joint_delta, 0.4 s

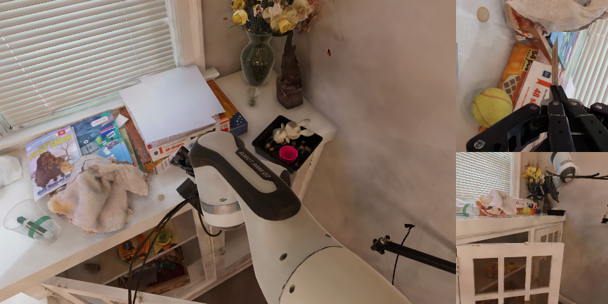R joints -35 15 17 -106 90 157 -29, 741 -223 519, 87 17 -46, 41 27 87, 2. Camera 307 4 1153, 45 -43 -78, -69 -72 1

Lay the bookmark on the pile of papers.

R489464466526324407833498
